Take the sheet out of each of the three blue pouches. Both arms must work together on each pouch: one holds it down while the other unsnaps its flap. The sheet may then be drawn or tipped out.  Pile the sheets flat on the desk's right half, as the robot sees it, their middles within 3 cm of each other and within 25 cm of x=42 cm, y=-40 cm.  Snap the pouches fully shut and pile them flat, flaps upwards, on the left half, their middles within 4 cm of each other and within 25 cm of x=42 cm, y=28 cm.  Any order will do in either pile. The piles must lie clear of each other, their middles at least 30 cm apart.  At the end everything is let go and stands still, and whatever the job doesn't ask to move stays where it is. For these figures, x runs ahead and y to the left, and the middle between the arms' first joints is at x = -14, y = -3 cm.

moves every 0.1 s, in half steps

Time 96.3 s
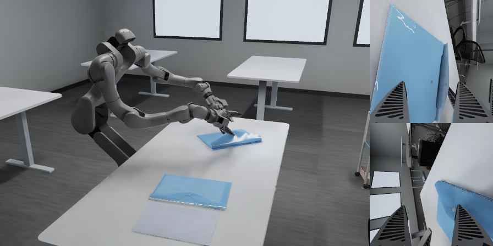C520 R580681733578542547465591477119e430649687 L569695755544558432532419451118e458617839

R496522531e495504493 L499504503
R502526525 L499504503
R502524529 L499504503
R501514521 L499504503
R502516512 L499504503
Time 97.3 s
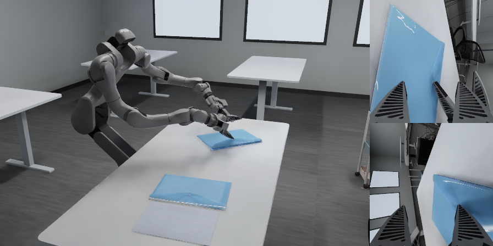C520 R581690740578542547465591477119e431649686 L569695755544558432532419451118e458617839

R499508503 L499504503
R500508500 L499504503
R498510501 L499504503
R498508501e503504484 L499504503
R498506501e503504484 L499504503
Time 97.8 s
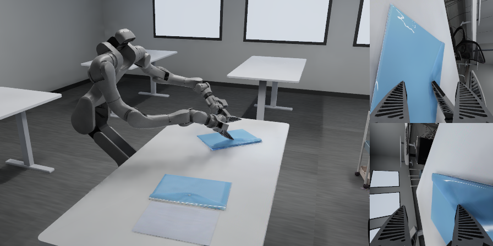C520 R581691741578542547465591477119e431649685 L569695755544558432532419451118e458617839

R502504493 L499504503
R501504496 L499504503
R499504498 L499504503
R497504499 L499504503
R497504499 L499504503
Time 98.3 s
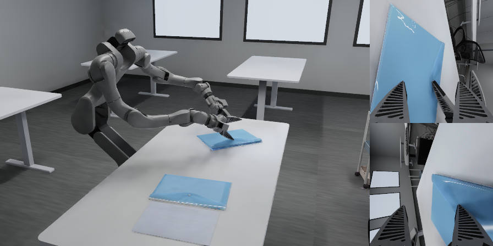C520 R581691740578542547465591478119e431649684 L569695755544558432532419451118e458617839

L499504503
L499504503
L499504503
L499504503
L499504503
L499504503
L499504503
R497476492501500502484 L499478503500500500484
R495450485501500502484 L499452503500500500484
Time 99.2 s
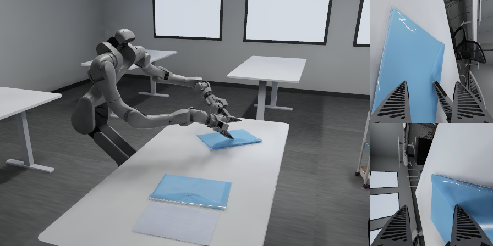C520 R581689739577543547463590477106e431649683 L569692756544559432532419451105e457616840

R489446464501500497494 L499450496497500499493
R481464447 L499470498
R475480437 L499478498
R473482437 L501474497
R473486435496498501500 L503472497
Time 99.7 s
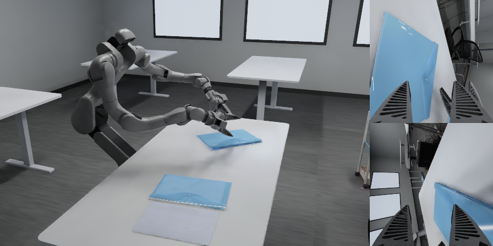C520 R576682724577543547463590477103e426653676 L568685756544559432532419451101e456613841

R471488436494498500500 L503474497
R470490439491498499500 L501474496
R465496438490498501500 L499474492
R465496438490496501500 L493476479500500500500
R465498438488496502500 L487476471502502499500
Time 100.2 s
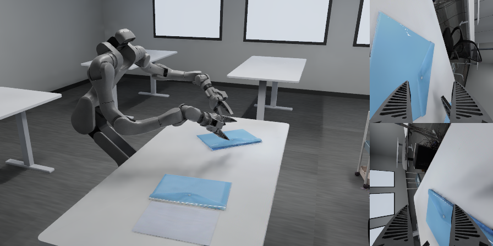C520 R568681708576548544462587469103e421655667 L567680753544559433531420450101e455612842

R465502438485496501500e481504471 L479484452500506500500
R464502441485496501500 L473490437500508500500
R461504444486496503500 L473492431501508497500
R462502441485496501500 L475490430501508496500
R463502439484496502500 L474494433501508497500
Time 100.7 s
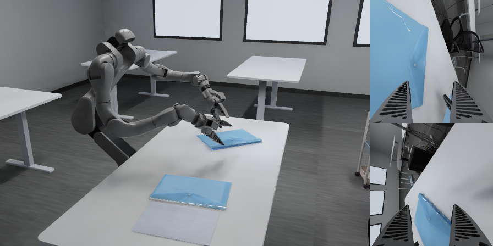C520 R559682691573555539461582457103e417655658 L559680738539561431527421446101e457614841

R461504439484496504500 L476492434501506497500
R464502441485496501500e477492442 L478490433501506497500
R464504441485494501500e475488437 L476492432501508497500
R464506436484496502500 L478490433501508496500
R464502436484496502500 L478490433501506496500e515522482
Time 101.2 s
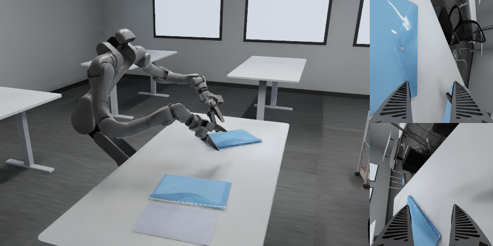C520 R550683675571562534461574445103e411653645 L552681721535562430522422441101e460617838

R462504441484496504500 L478490433501506497500
R461504439484496504500e471476436 L478488432501508497500
R462504441484494502500e466470429 L480486433501508496500
R465504432484496502500 L480486433501506496500
R464500436484496502500 L478488432501506497500
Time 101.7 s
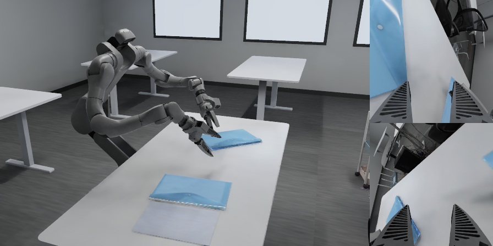C520 R541685659568568526461564434103e405648631 L544682705530564430516424437101e466622832

R462504441484496504500 L480486431499508498500e534508475
R461506444486496503500e465462444 L481484430499508496500e537504474
R462506441486494503500e462456441 L485484433501506496500
R462506435484496504500 L480486433501506496500
R461504439484496504500 L480484431501508496500
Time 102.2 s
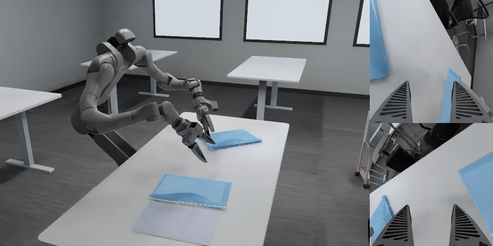C520 R532686642565573519461554425103e397639620 L536683689525566429510425434101e473626824

R462506446484494504500 L477486430501508497500e540506462
R461508444484494504500e465458462 L479484429499506498500e542500462
R462508441484496502500e461454463 L487482433501506496500
R462506435482496502500 L482484432501508496500
R461510433482496504500 L480486431499508498500
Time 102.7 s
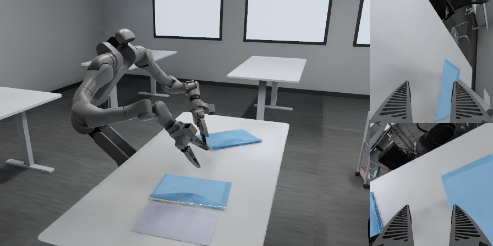C520 R523686628563577512463543418103e389630613 L528683672521567429504427432101e482629813

R459512434482496504500 L477490430499506498500e538500452
R459512432482496504500 L477490430499506498500e540492452
R457514434482496504500 L488482432501506496500
R459516434480496505500 L486488431501506496500
R457518434480494505500e477494502 L479492429499506498500
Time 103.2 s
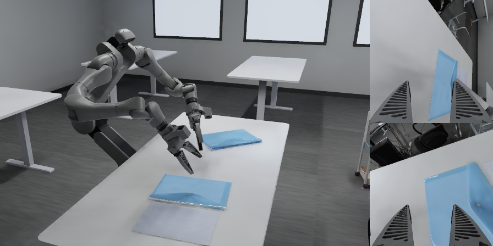C520 R515687611561579502465530411103e382623609 L521683655517569429497429430101e489631800

R457514434482494504500e479502507 L479500429500506500500e534488441
R456520441485496505500 L483504428500506500500e536482440
R456520441485496505500 L502508434499502498500
R456516437483496506500 L501522436499502498500
R456518435483496506500e482506509 L505536443
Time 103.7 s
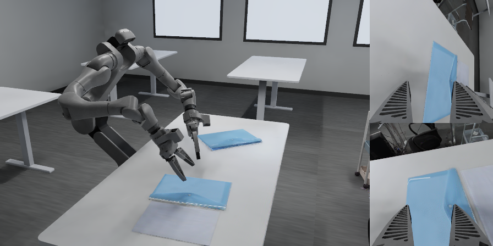C520 R505689595559580493467516407103e377622610 L518690640515570430494430429101e494630786

R458518436483496506500e483512512 L509542448e510494452
R463524439485496505500 L506524468e513488472
R469526437484496504500 L512498487
R480518461491498503500 L506492494
R496524472494500502500 L499496496
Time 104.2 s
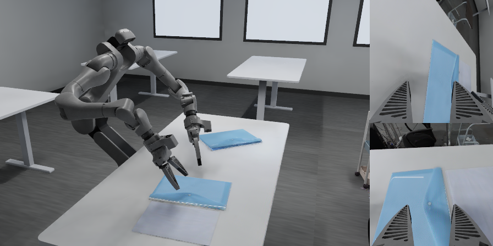C520 R499694582557581486469505405103e374622611 L519695635515570430493430429101e496629780

R510530469494500502500 L499494496
R515524465494498500500e518516504 L499494496e513484502
R523510470493498498500e521520505 L499496496e515480501
R521514488 L509492501
R519510489
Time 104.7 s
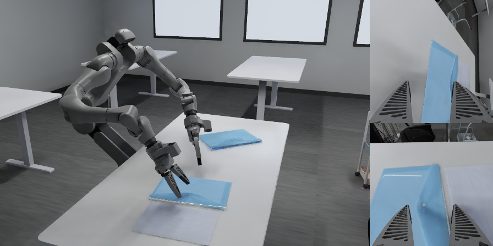C520 R501701578556582485470503405103e378625611 L519694634515569429493429430101e497627780

R517506488
R514504491 L496504501
R514502491 Le513482500
R512504492 Le515480499
R512504492 L511494500
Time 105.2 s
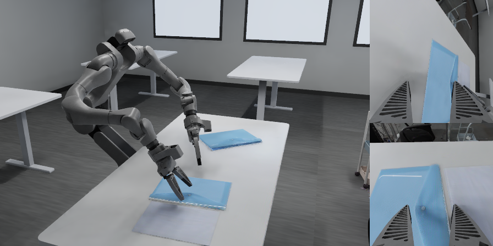C520 R504703577556581485470503405103e380626611 L519694635515569429494429429101e499625780

R512504492
R510502492
R506498494
R502498495
R502498495
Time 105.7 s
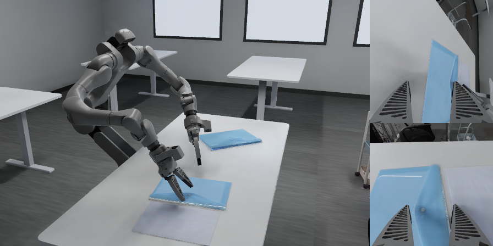C520 R505704577556581485470503405103e381626611 L519694635515569429494429429101e499624780

R502498495
R502498495
hold
hold
hold
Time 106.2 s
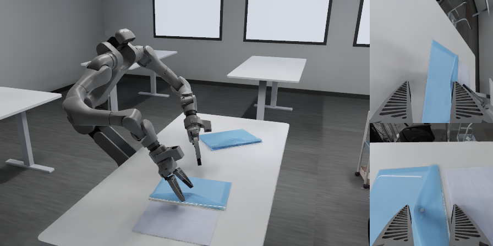C520 R505704576556581484470502405103e381627612 L519694635515569429494429429101e499624780

hold
R503508503
R505514502
R504518505
R503514501
R500510500
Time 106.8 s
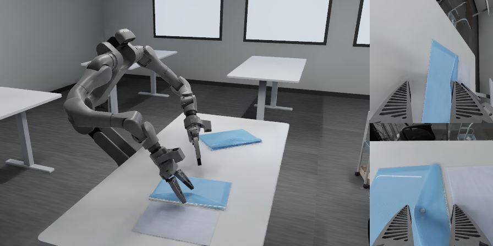C520 R506706577557581484470502405103e382628612 L519694635515569429494429429101e499624780

R500510500
R500512500
R500508500
R499508498
R497512499
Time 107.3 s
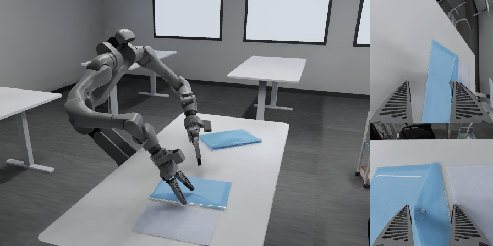C520 R506708577557581484470502405103e382629613 L519694635515569429494429429101e499624780

R497510499
R497506499
R496506499
R496506499
R496506499
R496504499
R496504499
R496504501
R496504501
R498504501
R498502501
R498502501
R496504501
R496504501
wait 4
R497498499500500500492
R497494497500500500492
